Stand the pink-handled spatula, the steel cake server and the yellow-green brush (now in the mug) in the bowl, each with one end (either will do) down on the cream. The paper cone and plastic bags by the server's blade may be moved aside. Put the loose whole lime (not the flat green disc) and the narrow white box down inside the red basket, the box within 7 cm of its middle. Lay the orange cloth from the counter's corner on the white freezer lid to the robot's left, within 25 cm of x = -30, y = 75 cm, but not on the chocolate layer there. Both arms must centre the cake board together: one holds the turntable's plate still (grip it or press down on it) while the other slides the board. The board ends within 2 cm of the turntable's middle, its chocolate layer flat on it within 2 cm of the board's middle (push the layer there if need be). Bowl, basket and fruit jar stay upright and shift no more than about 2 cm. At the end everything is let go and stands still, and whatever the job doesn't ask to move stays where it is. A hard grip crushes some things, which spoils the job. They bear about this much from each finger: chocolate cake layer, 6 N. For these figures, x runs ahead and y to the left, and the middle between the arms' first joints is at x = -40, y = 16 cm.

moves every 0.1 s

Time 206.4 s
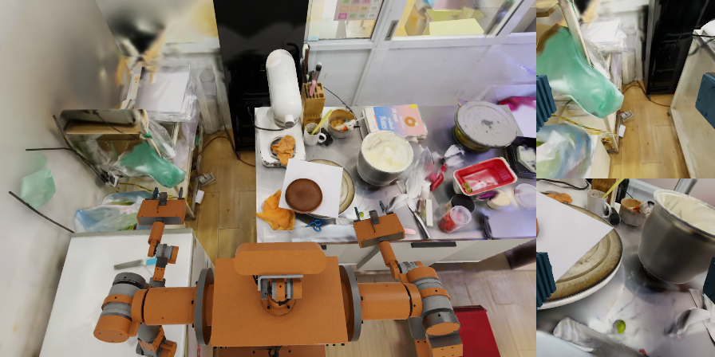C562 R601782372497538592595473514088e627776233 L404780390496538592600505503088e405788252

R500502505497502502492 L508502497499501496500
R503507510493505502492 L516502494499502491500
R502509520488509505477 L530506489497503484491
R500511527483513508479 L541509485495504479491
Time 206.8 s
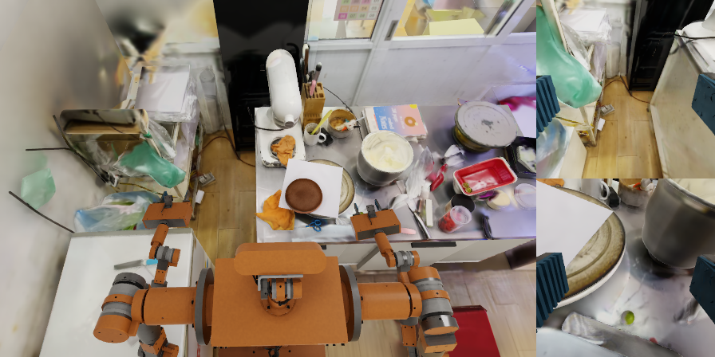C562 R600786377502553585598481509068e617784249 L414783387506541591599486499082e407788249

R499509535481515509464 L549510483495505475488
R498511539479516511472 L554512480494505472491
R497510540480516511460 L556513479494505471488
R497509538480515511471 L556513479494505471491
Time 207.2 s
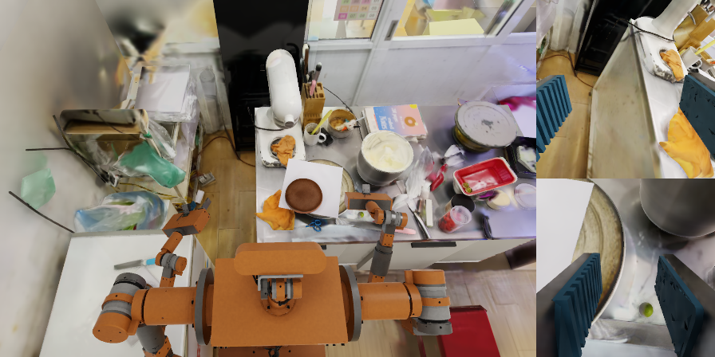C562 R599792393510578562599496489025e597789289 L439788379532540586583445494067e412787242

R498517530485511508476 L555514479493506471488e496494481
R501524524490508505487 L556513479493506471490e490494484
R503530511493505502495 L555514479493506472488
R503528506 L556514479494506472491
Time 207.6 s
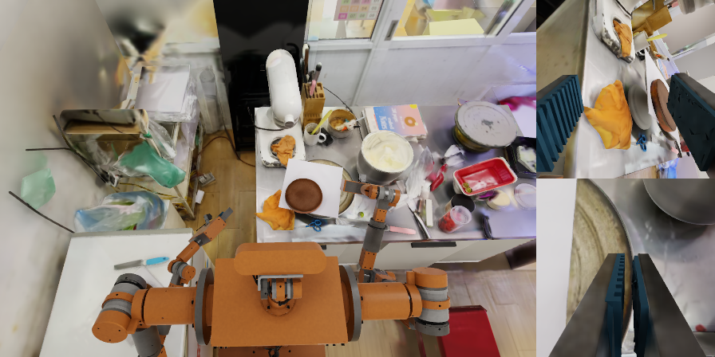C562 R599800403510586551598501480004e592786304 L465794370555527579549413495052e409784236

R504528501 L555514479494506472488
R504526500 L555514479493506472490
R503516499 L554515490495505478491
R503507496 L553516502496505483494
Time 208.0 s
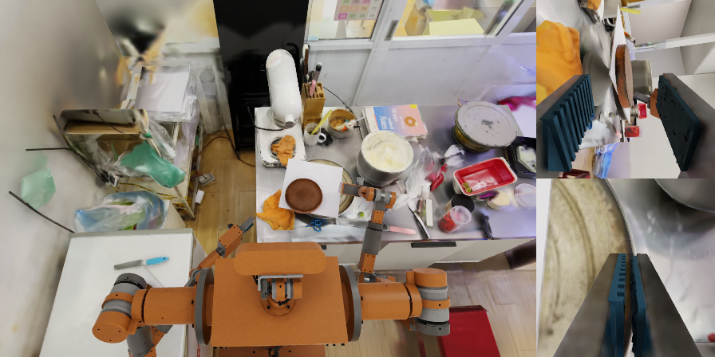C562 R599808403510586550598500479003e592787301 L490800365568508573511401501038e401786243

R504504497 L547513515498504488495
R503504497 L541512524500502494500
R503504497 L532507524e518509537
R504504497 L524504521
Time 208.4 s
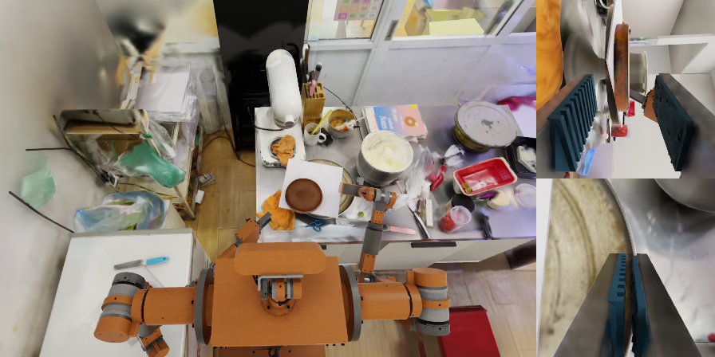C562 R599808403510586550598500479003e592787301 L506806373570503571503400502035e402790261

R502502498 L511501512
L502498504
hold
hold
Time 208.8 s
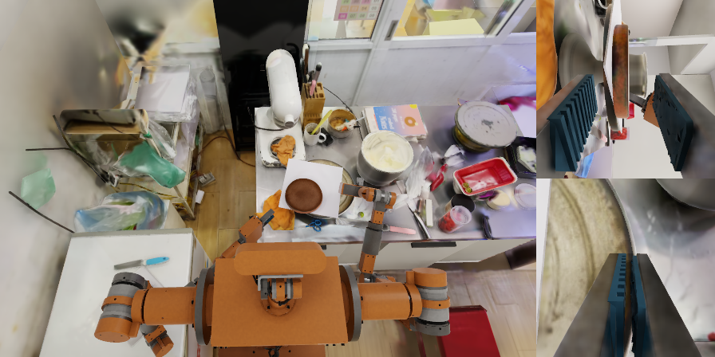C562 R599809403510586549598500479003e592787301 L508806375570503571502400502035e405791264

L500498501
L500498501
hold
R501501500
R502503500500499501500
R501504500
R501504500
R500504500
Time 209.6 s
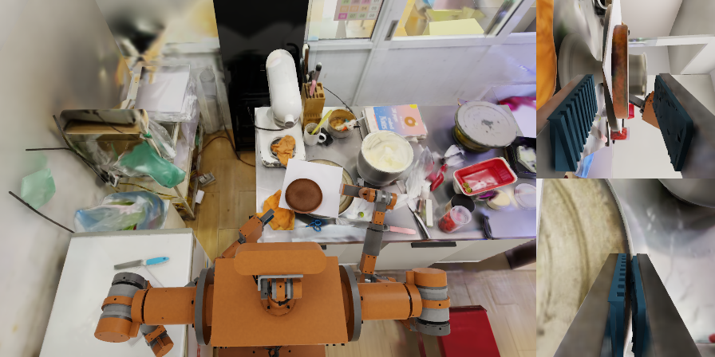C562 R600810403510586549598501480003e592787300 L508806376570503571502400502035e405791264

R500504500
R501504500
R501503499
hold
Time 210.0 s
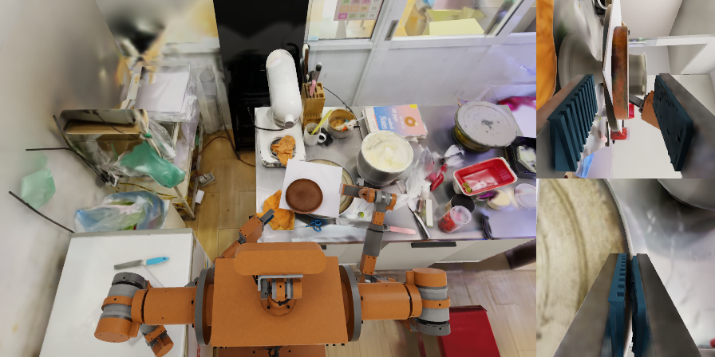C562 R600810404510586551598501480003e592787299 L508806376570503571502400502035e405791265

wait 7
L505504505
L511508510
L516510514500501500494
L518511516500501500494
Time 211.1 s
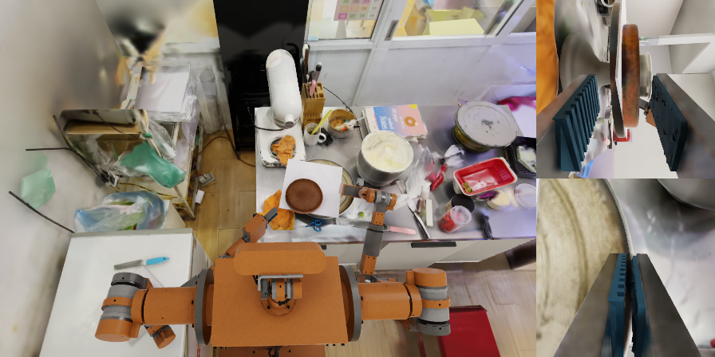C562 R600810404510586551598501480003e593787299 L513810380571503571503400502031e406791272

R500501500 L517507516500501500494
L516504515500500500495
L514501514500500500494
L513500512
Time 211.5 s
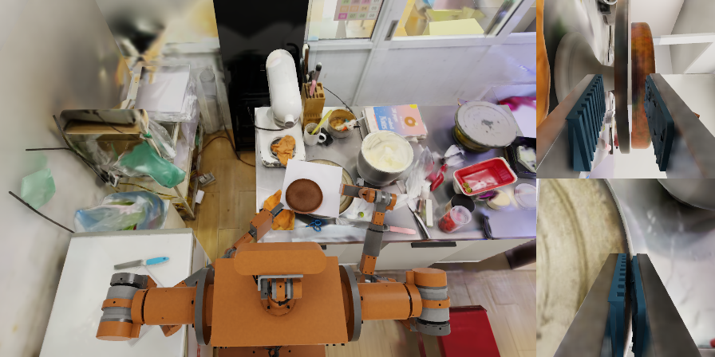C562 R600810404510586551598501480003e593787299 L519812386571503570503400502024e411791280

L507499507500500500476
L502499501500500500477
L500500500500500500488
hold
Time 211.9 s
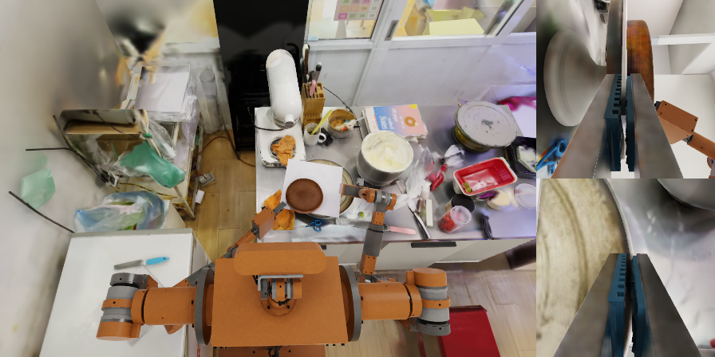C562 R600810404510586551598501480003e593787299 L521811387571502570501400502002e413791282

hold
hold
L505500500
L511500500
L513500500
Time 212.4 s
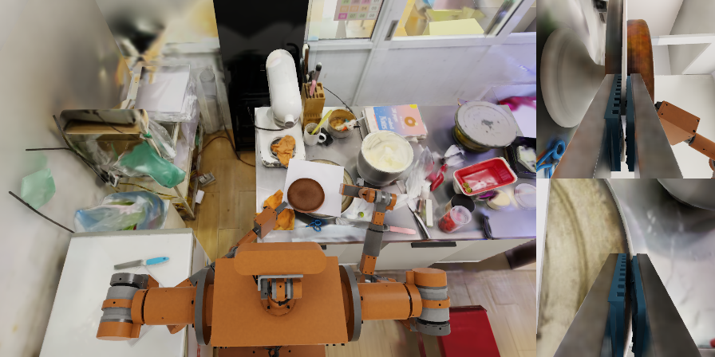C562 R600810404510586551598501480003e593787299 L523811388571502571501400502002e415791282

L513500500
L514500500
L514500500
L513500500
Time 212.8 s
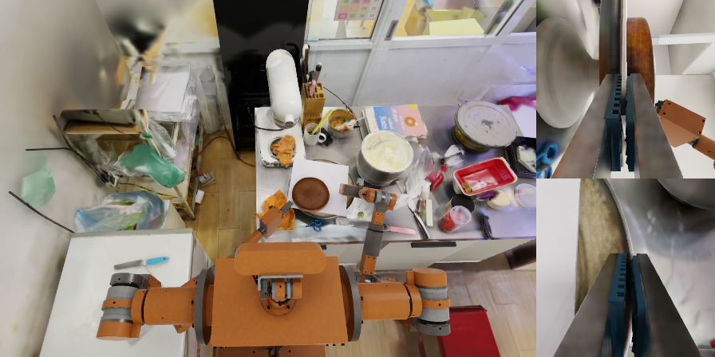C562 R600810404510586551598501480003e593787299 L529811388571502571501400502002e421791283

L512500499
L507500500
L502500500
hold
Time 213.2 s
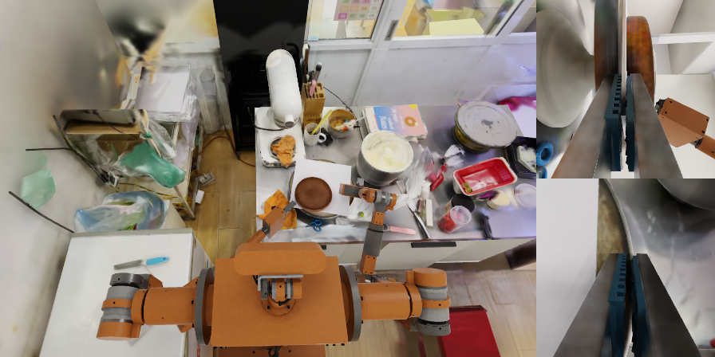C562 R600810404510586551598501480003e593787300 L531810388571502571502400502002e423791283

hold
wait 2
R500489499500500500506
R500478499500500500506
R481478494498505501517
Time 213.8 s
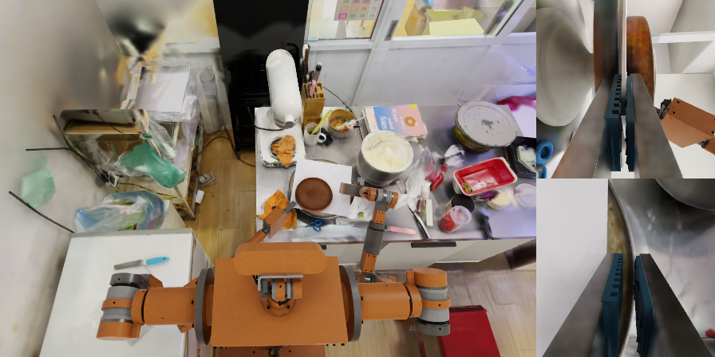C562 R599806402510587548597501478010e590786302 L532810388571502570502400502002e423791283

R463480489495509502515
R448488486494509504522
R444496484494511504516
R441499483493512504522
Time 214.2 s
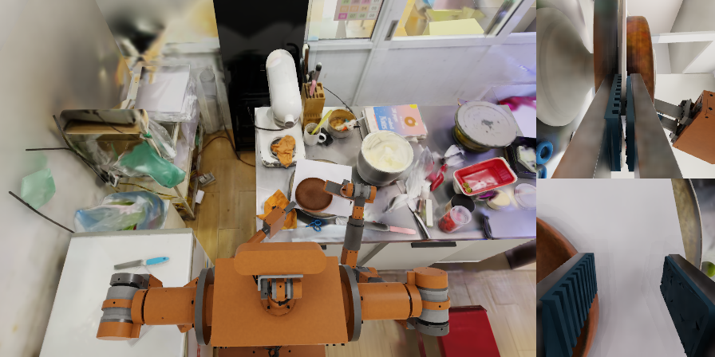C562 R578802394514592537592502461041e574782306 L532810388571502570502400502002e423791283

R442499483493512505515
R442499482493511505521
R442500481493511504515
R443499482493511504521
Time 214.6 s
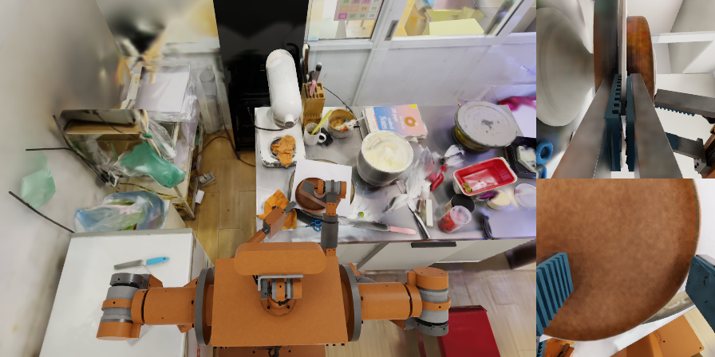C562 R554802386514596524583502444071e556776305 L532810388571502570502400502002e423791283

R444499483493511504515
R458499488495508503513
R470499491497505502506e494495504
R486500495498503501500e504501505
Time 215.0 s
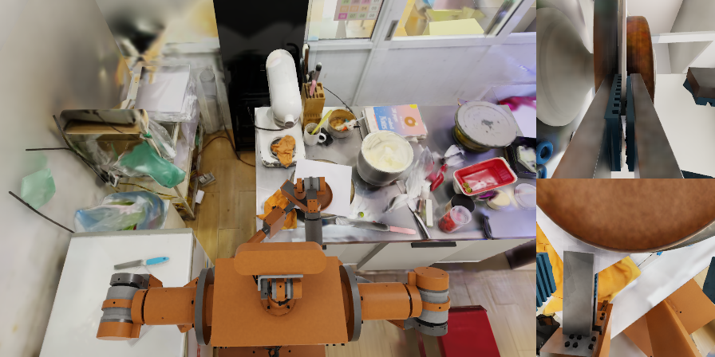C562 R537802380512598515576501435088e546771305 L532810388571502570502400502002e423791283

hold
hold
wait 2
R503509501
R505518501501499500500
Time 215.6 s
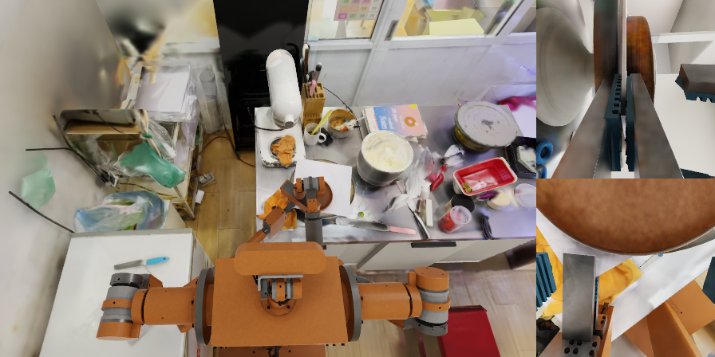C562 R538804381512598516576501435088e548771306 L532810388571502570502400502002e423791283

R508514504
R511507508e517506510
R511502511e518504515
R512500512
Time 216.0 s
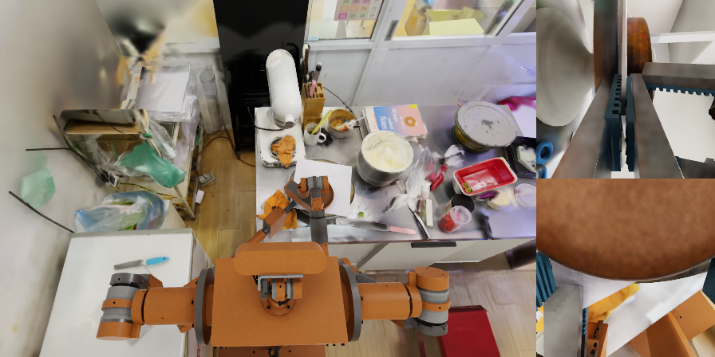C562 R542807384512598516576501435088e553774308 L532810388571502570502400502002e423791283

R511499512
R511500511
R511500511
R510500512
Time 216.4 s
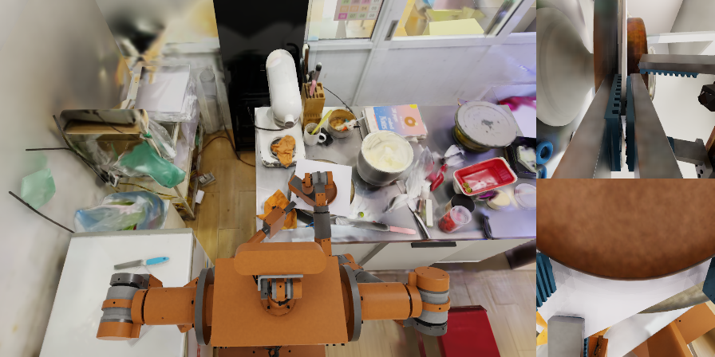C562 R547807389512598516576501435088e556773312 L532810388571502570502400502002e423791283

R510499512
R510499511
R510500511
R510500511e510499511
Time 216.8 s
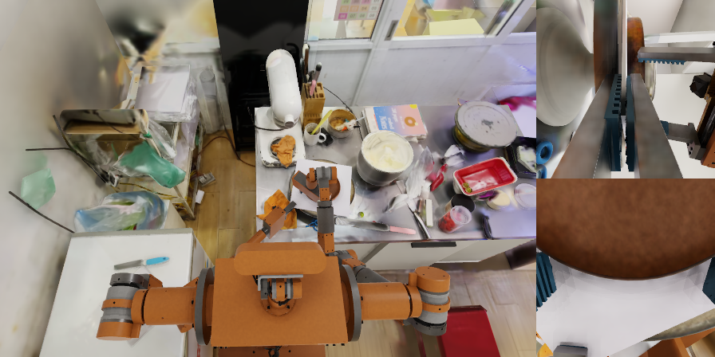C562 R551807394512598516576501435088e559773316 L532810388571502570502400502002e423791283

R505500506
R502500502
hold
hold
hold
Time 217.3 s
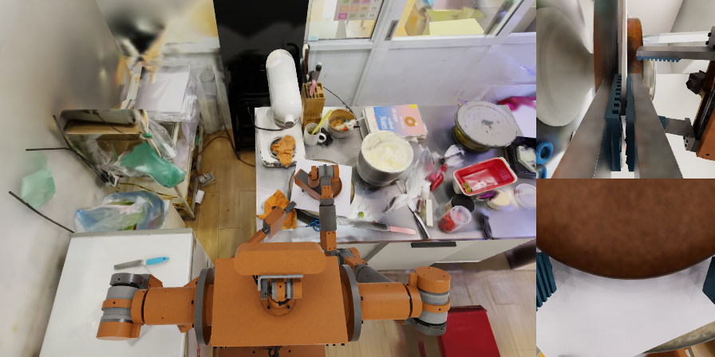C562 R552807395512598516576501435088e560772318 L532810388571502570502400502002e423791283

R496490496 L500500500500500500525
R493480492 L500500500500500500525
R506482491500492500500 L499499499500500500516
R521487490499484500500 L497499497
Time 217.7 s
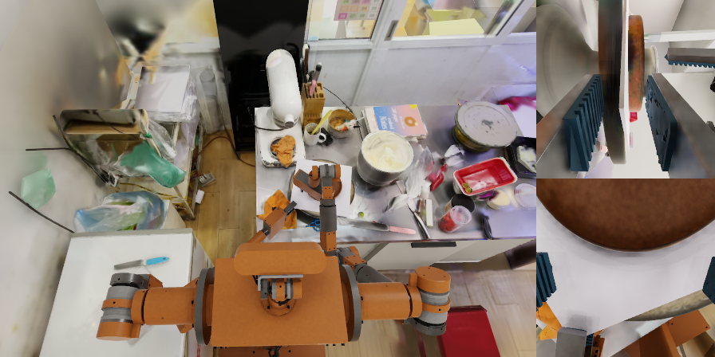C562 R552800391510598516582501443088e562773318 L532811387572503570502400502026e422791281

R539494489499477499489 L489498490
R549499489499471499489 L482496483
R556501487498469499488 L474495480502504503500
R559500486498467500491 L469495480505508507500
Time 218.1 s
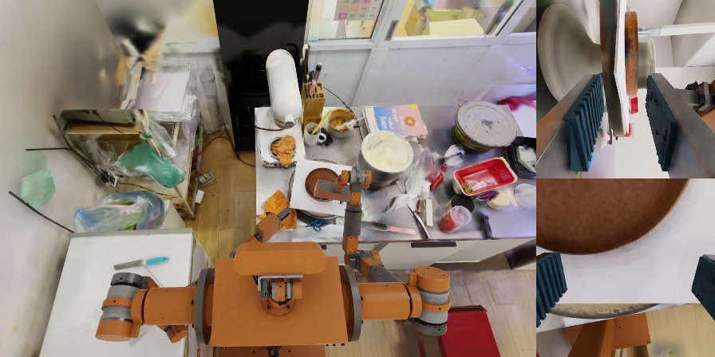C562 R573800386503599517599499487073e583779318 L523809379575504566505400500026e412791278

R560500486499467500488 L471497492510515513507
R560501486499468499491 L476498502513521518507
R560501486498468498488 L472497507515524521508
R560500485498468499490 L471496508516525521505
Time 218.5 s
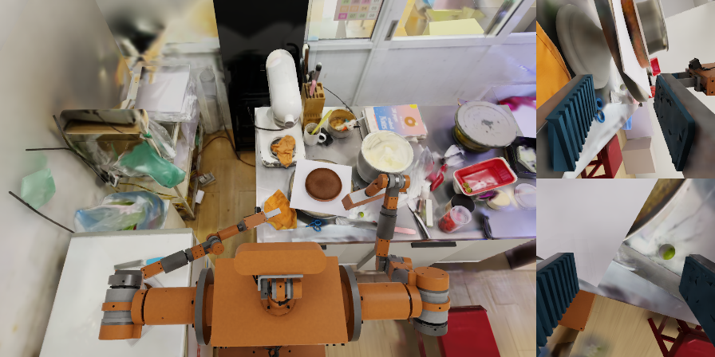C562 R597800380495599514592499539058e609781315 L512809378590517541529407475037e384780303

R560502485498468499489 L469496510517524525507
R535503492499483499492 L481497508511515513506
R535504491499483499500 L483493508509516509500
R545516487498472499500 L476496506514524517506e497487515
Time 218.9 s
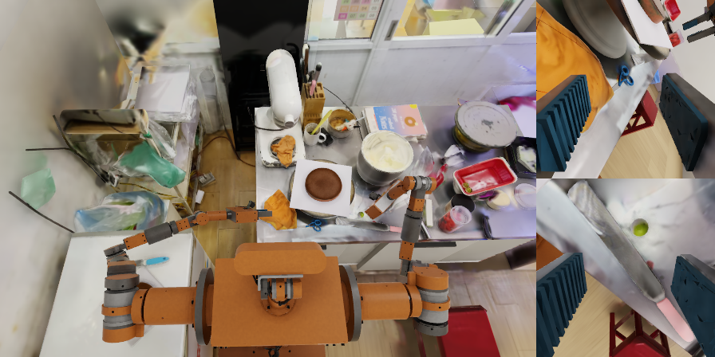C562 R616802376491599509570499571050e629778309 L502809379592536516539424449045e372764324

R553527485498472498500 L472492512517524520506e499483521
R548534484499474498500 L472495509516525521507
R546538484499476498500 L473494510516525521506
R540535485498478499500 L479498510516525521506e516480530
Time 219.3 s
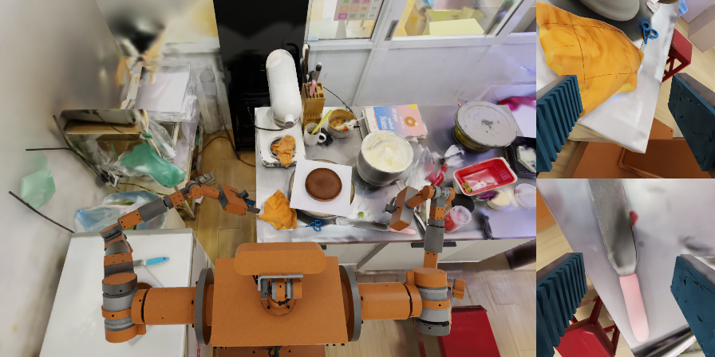C562 R636817370490599505536499593050e646775296 L489808382577564494533453418055e373753337

R536531486498480499500 L486503508516526521500e527490525
R526522490499486499500 L501510505516525520500
R518515493499491499500 L510516505516525521500
R508507497499495499500 L513517503515525520500e554499520
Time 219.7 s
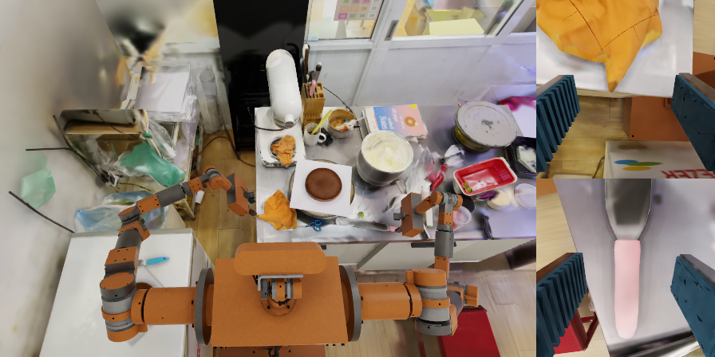C562 R645825367491600502517500599050e652772291 L488815384546588488507482402058e389748349

R502501498 L514517503515525519500e556507511
L515515499512520516500
L512511501510516513500
L507508501507512509500e531513495
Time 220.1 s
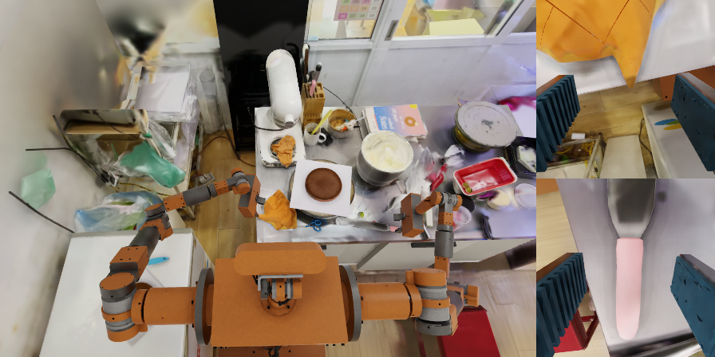C562 R645826367491600501517500599050e652772291 L492821385521598494480498402058e407750352

L506506499504508506500e523514492
L504503499502503503500
L503500499
hold
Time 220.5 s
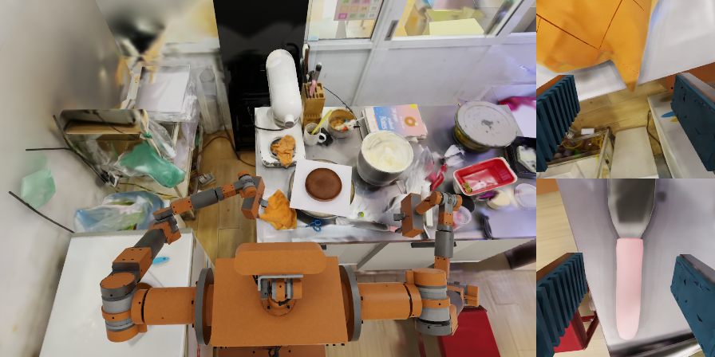C562 R645826367491600501517500599050e652773290 L494822385517598496475500403058e413754349

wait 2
R501510500 L500509499500496500500
R502521500501501501500 L499519499500492500500
R502526499 L499527497499490500500e508529476
R499528499 L499531496499488500500e512535469
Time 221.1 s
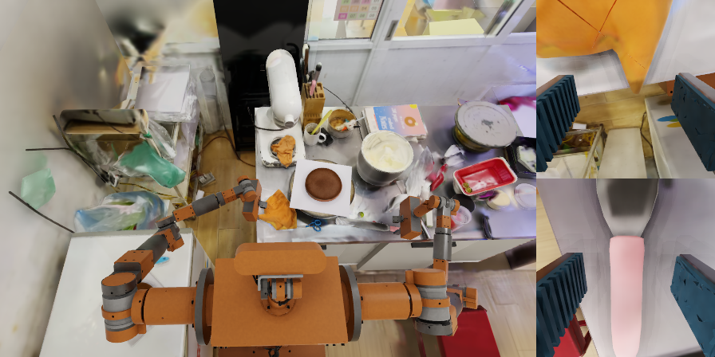C562 R646834367491600503518499598050e651774289 L492831385516599499488500401058e415760344

R498521499 L506528492499490499500
R498514499 L510522494499493499500
R499508499500500500463 L511513498500496500500e521515483
R499503499500500500463 L513506499e525514482
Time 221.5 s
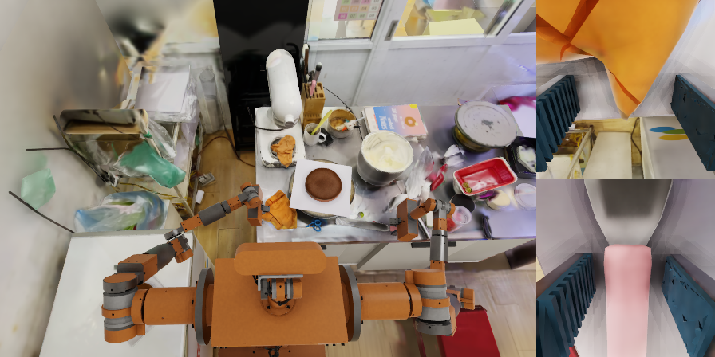C562 R646839367490600503518499598033e649775288 L496839384517599500497500400058e421767336

R500500500500500500473 L511503496499500499460
R500500500500500500486 L503501498499500499460
R500500500500500500488 L500501500500500500460e507505492
R500500500500500500488 L500501500500500500465e507505493
